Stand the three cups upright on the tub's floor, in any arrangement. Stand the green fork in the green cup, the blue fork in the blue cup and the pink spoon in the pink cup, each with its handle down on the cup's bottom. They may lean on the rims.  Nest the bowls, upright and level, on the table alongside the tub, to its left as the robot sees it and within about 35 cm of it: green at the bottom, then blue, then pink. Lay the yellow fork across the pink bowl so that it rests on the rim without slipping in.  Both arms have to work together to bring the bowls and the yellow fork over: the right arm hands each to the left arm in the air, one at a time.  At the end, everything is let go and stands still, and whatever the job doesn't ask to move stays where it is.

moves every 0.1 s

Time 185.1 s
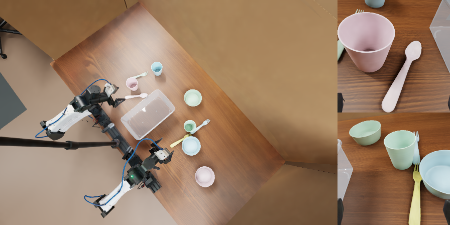C577 R500758261564540566565517426096 L425768342575554538553485417096

L500495503498500503500
L501490507496500507500
L504477522492500514471
L509462537491502518471
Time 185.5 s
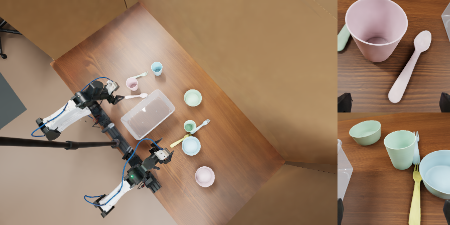C577 R500758261564540566565517426096 L424768346563569534560484421074

L513463548489504521466
L516468552489507522479
L516480546493507518490
L516487543497506512500
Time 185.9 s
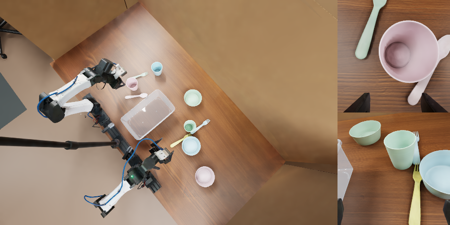C577 R500758261564540566565517426096 L428762360542589517562485423046

L511495528501504506500
L508499520503503502500
L505497512505502500500
L505493510505502499500
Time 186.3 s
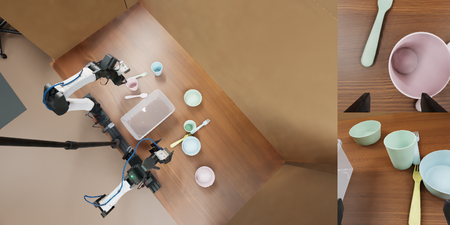C577 R500758261564540566565517426096 L429764364538591514561487422046

L503492508504501499500
L504492508504501499500
L504492508504501498500
L504492507504501498500
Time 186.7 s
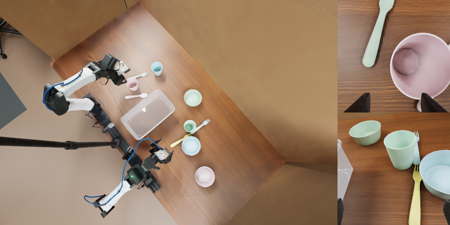C577 R500758261564540566565517426096 L429764365538591515561488422046

L504493506503501499500
L503494505
L502496504
hold
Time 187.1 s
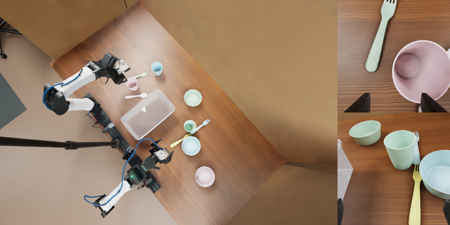C577 R500758261564540566565517426096 L430762366539591517560489421046

hold
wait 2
L503504502
L505509505
L508517506
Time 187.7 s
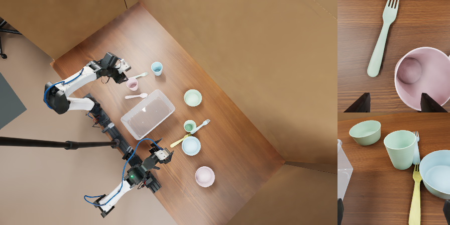C577 R500758261564540566565517426096 L432763369540590519560490421046

L509524505
L507529501
L505533495496500502500
L501531490495500503500
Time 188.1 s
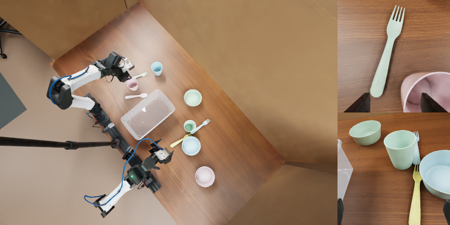C577 R500758261564540566565517426096 L436768373541589521559491420046

L499526489495499503500
L497519489495499502500
L496515489495499502500
L495514489495499502500
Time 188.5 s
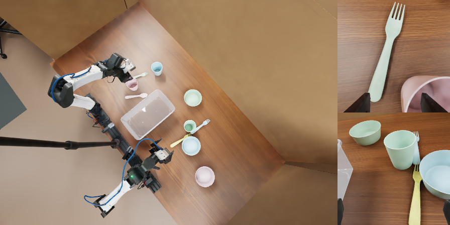C577 R500758261564540566565517426096 L437771373541589520559491420046

L495513489496499502500
L495513489496499502491
L495513489496499502491
L497510491496499502490
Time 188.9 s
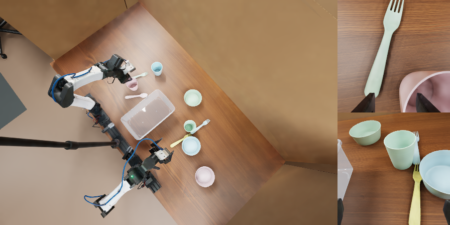C577 R500758261564540566565517426096 L436773371540590519560490420036

L499505495498499501493
L499503497499499500488
L499503498499500500491
L500501500500500500474
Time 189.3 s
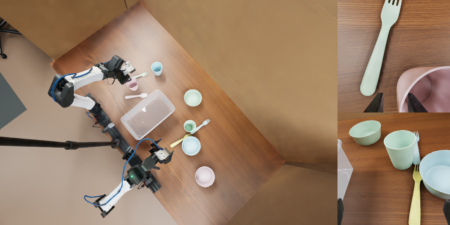C577 R500758261564540566565517426096 L435774370539591517561489421014

L501499501500500500477
L501490501500500500495
L501480501501500500495
L502458500501496500495
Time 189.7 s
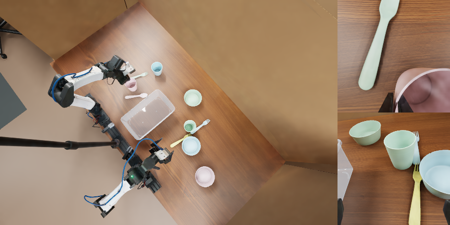C577 R500758261564540566565517426096 L434774368536592514561488422006

L506435501503492498495
R503496501498500502500 L517418493507483495495
R506492503496499504500 L522415480508476494495
R516486508492498507492 L524428462506469495495
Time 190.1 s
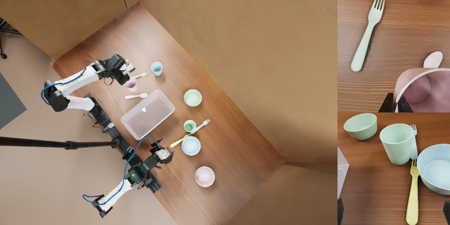C577 R501760261563545563563517425096 L438756362534593517566489426006

R524479514491496508492 L524438455505463495495
R532481520488493511481 L525450450505459495495
R537484523486492512484 L526457449505455494495
R543486527485491513468 L529469448505453494495
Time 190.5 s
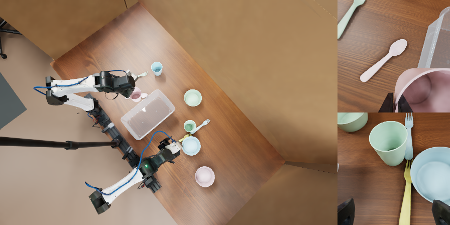C577 R513756266551567554562515423068 L448740336521594528584497447005

R546487528485490513475 L532476446506453492495
R546493527485491513486 L534490446506454489495
R545496526485491512500 L534501445505456487495
R540499524488493509500 L524520463504466489495
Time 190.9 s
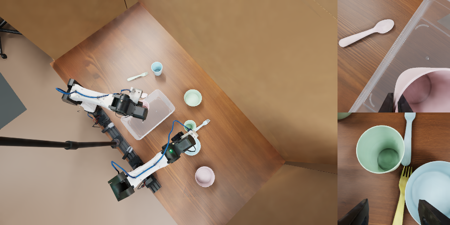C577 R526757273533584542564513424048 L457740316510592538597500475005

R536503521491494506500 L517533479503476490495
R527506516494496504500 L507536496503486492495
R523507513495497502500 L499539504503492497495
R515507509497498500500 L497539506503496500495
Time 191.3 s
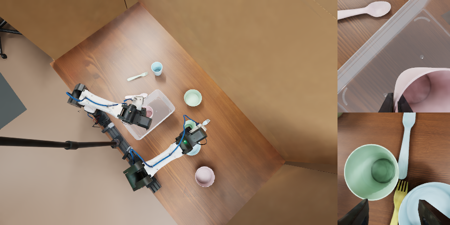C577 R536761278523591535566512426048 L461754310510591541599491494005

R510506507 L497537506503498501495
R507502504 L497538506504499501495
R506499504 L497539506504499502495
R504499504 L497531506504499502495
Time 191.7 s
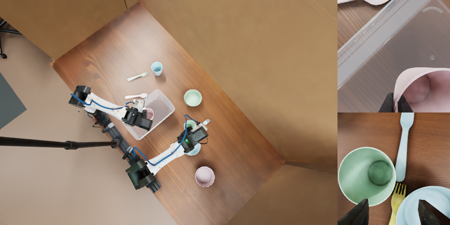C577 R537762279523591534566511426048 L461766310511591541599490495005

R504498504 L497522506503499502495
R504498504 L498511506503500501496
R504498504 L499504506503500500495
R504498504 L499501506503500500495
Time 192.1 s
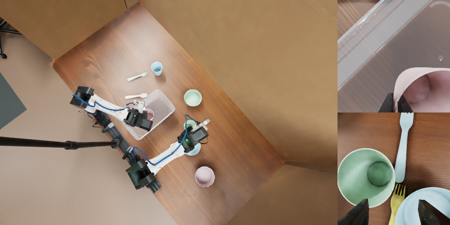C577 R538762279524591534566511426048 L460772310510591541600491495005

R503498503 L500500506503500500495
R501498502 L500500506503500500495
L500499506503500500496
L500500505
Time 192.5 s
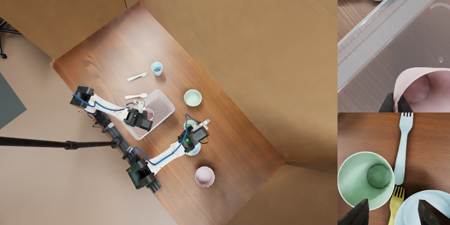C577 R539762279524591534566510426048 L460772311510590542600491495005

L500500503
L499500502
hold
hold
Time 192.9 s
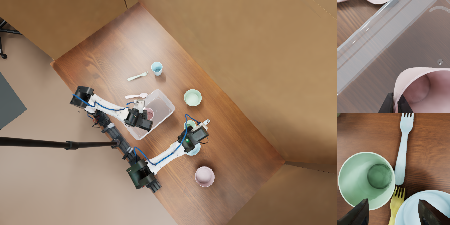C577 R538762280524591534567510426048 L460772311510589544599491495005

hold
hold
R502505502 L500500500500500501526
R504510505 L500499500500500501526
R506519507 L501491497500500500516
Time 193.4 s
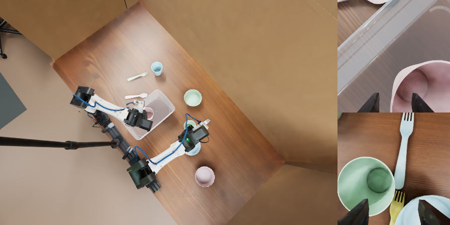C577 R540763281525590535567510427048 L460772311509589544600492495030

R506526508 L502481495
R504529507 L505460490
R501530505499501503500 L511443485498500496500
R498526502498501504500 L514449504497506494500
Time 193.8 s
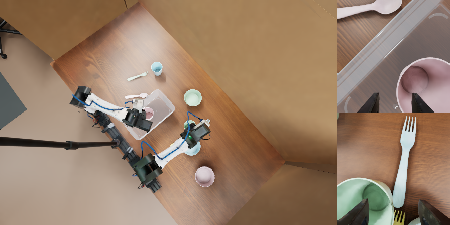C577 R544769285527589537568509428048 L459762310506589545600497493030

R494524499498501505500 L515462527497511493500
R493518497498502504500 L510473546498516496500
R493513496499502503500 L505478555499520499500
R492512495498502504495 L502485556500524502505
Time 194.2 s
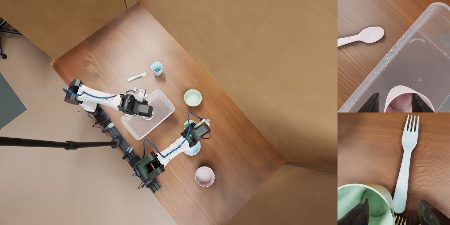C577 R545771286527589537568509428048 L463754323515589542598490486030

R492512494498502504495 L501490555500527503505
R492512494498502504493 L501493553500529503508
R492512494498502504495 L501495552499530503505
R493511495499501503491 L502496550499530503506
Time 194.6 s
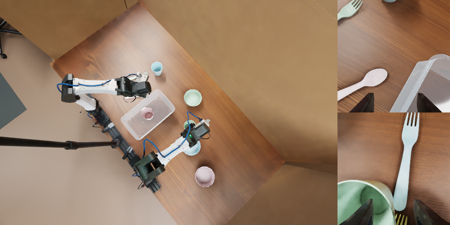C577 R543773285525590535567510427037 L464753347523589539594490466040

R496507497499501502492 L504496548498530503500
R498504499500500501487 L506497546498531502500
R500501500500500500491 L510498547498531500500
R500500500500500500473 L516498549498531499500
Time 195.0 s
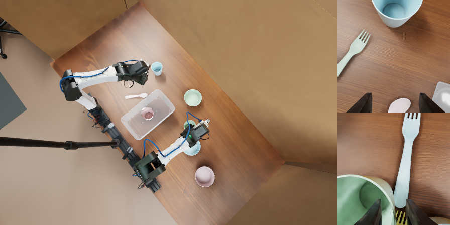C577 R542774285524591535567510426015 L463756366526591531585494447043

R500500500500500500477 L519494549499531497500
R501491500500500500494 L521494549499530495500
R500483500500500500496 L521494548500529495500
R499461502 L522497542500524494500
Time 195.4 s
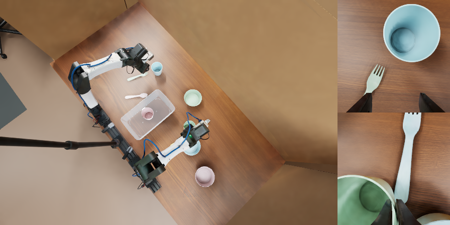C577 R541774284521592532566511426006 L465759384531592523571493430043

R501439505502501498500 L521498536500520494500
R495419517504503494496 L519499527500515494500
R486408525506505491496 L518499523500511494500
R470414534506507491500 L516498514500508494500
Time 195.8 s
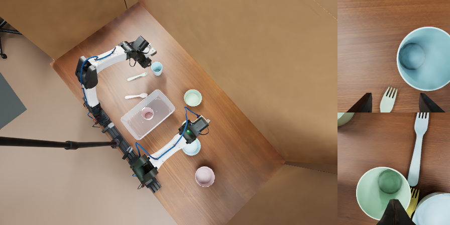C577 R535756289519593530566511426000 L468763393533593518563492423043

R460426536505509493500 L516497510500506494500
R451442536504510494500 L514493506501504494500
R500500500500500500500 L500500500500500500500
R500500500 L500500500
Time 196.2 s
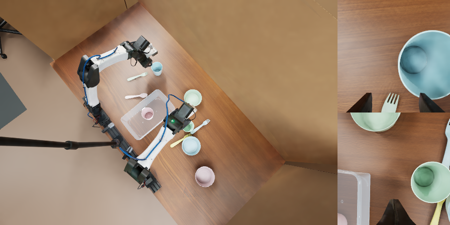C577 R521745300521592532566511426000 L469765394534593517561492421043

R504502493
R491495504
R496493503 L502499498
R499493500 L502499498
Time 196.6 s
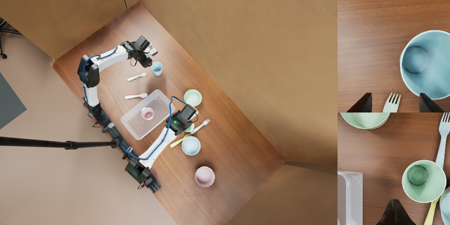C577 R523747297521593530565509425000 L469765395533593518561493421043

R499493501 L502499498
R504492493501499499514 L502499499
R509491487502499498505 L501500499
R521503471504498496540
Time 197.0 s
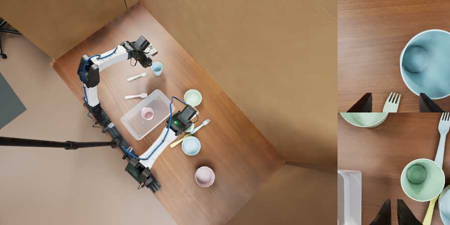C577 R525748296521593530566509425015 L468765395533593518561493421043

R530516455506496495538 L502499499
R527526454505495496523 L502499499
R520529464504492497500
R510522484503492497500
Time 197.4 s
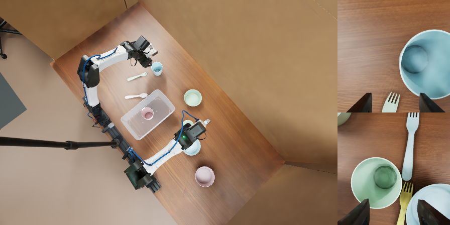C577 R535758282524591533565510425046 L469765395533593517562493422043

R503514496503493498500
R501505501502495499500
R499502500501497500500
hold
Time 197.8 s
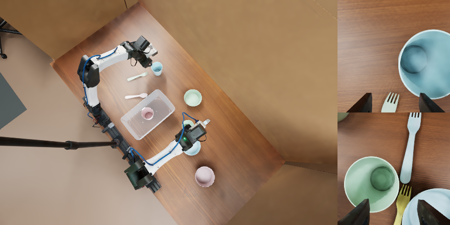C577 R536760281524591535568510427046 L469765394533593517561492421043

hold
hold
hold
hold
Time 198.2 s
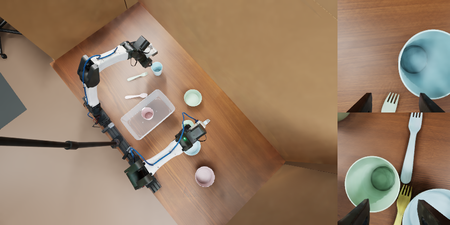C577 R535760282524591535569510428046 L469765394533593517561492421043

hold
hold
hold
hold
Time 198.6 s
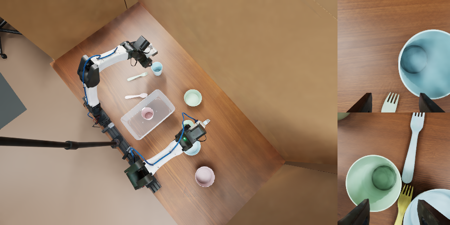C577 R535760282523591536569510429046 L469765394533593517561492421043

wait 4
R503506500
R505512500501499500500
R506522502
R506531504
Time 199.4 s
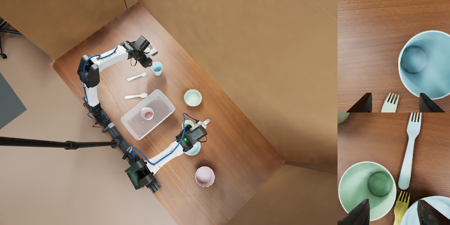C577 R538763282525589538570510429046 L469765394534593517561492421043

R504534507498499503500
R503532508498499503500
R502524507
R501518505
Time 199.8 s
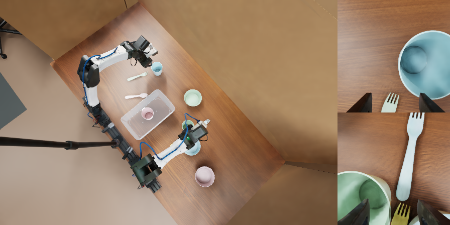C577 R540772284524590537570511429046 L469765394534593517561492421043

R499512503
R499508503
R498506502499500502496
R498506502
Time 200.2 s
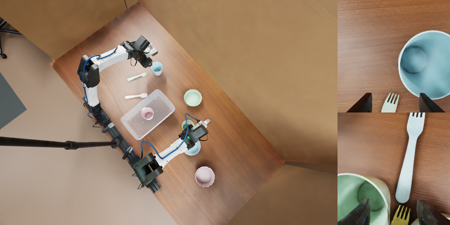C577 R540773284524590537570511429044 L469765394534593517561492421043

R498506503499500501493
R498505503499500501495
R498504502499500501491
R498503502499500501493
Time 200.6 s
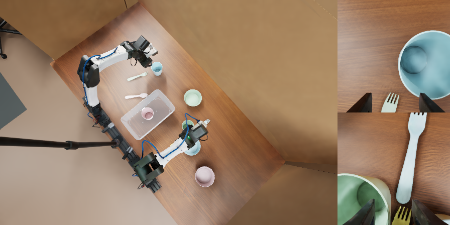C577 R540774284523590537570511429034 L469765394534593517561492421043

R499501502500500500488
R500501501500500500490
R500500500500500500473
R500499500500500500477
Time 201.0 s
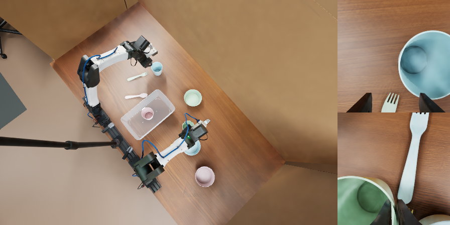C577 R540775285523590537570511429006 L469765394534593517561492421043

R500491500500500500494
R501483500500500500495
R500462501500502499495
R502440504501503497495
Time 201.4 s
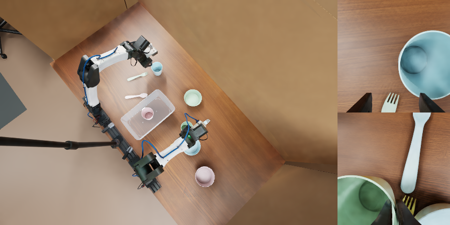C577 R537773283517593533569513428006 L469765394534593517561492421043

R496420514503507494495
R487409522505510491495
R471416530505513491495
R461427532505515493495
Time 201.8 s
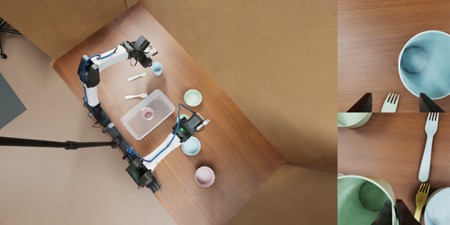C577 R528751292520593532566511426006 L469765394534593517561492421043

R454443533504518495495
R452451534504520495495
R449461534504521495495
R449469536505522494495
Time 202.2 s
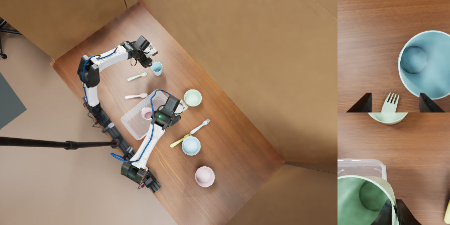C577 R506739305525592529559510420006 L469765394534593517561492421043

R453491534504522495495
R458511532503522496495
R477529519502518497495
R495536509503514497495
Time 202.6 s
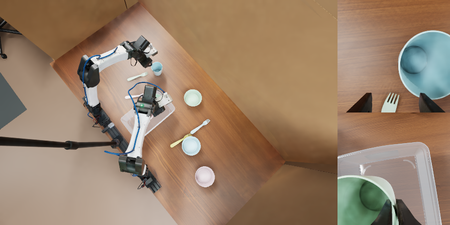C577 R490745317530591528548511413006 L469765394534593517561492421043

R506539497501511497495
R507539494499507497495
R506537495499504497495
R505537496499502497496
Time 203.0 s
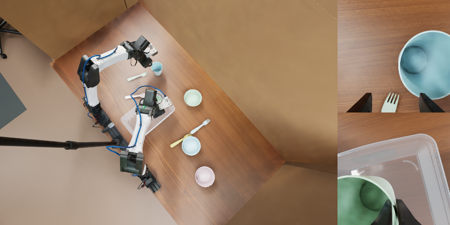C577 R491758317532590528543513411006 L469765394534593517561492421043

R505538495498502497496
R504538495498502498496
R504529495498501498496
R504521495498501498496
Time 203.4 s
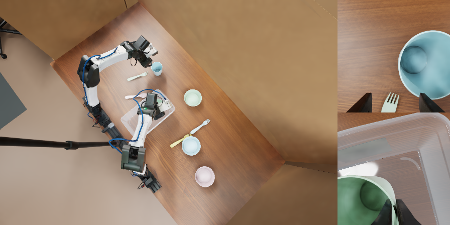C577 R490770316532591527542512410006 L469765394534593517561492421043

R505510496499501497496
R505503497
R505500497
R505499498
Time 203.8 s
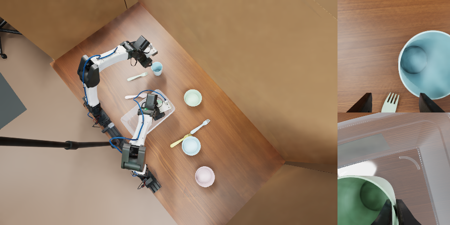C577 R490772316532591527542511410006 L469765394534593517561492421043

R505499498
R505499498
R504499499
R503499499
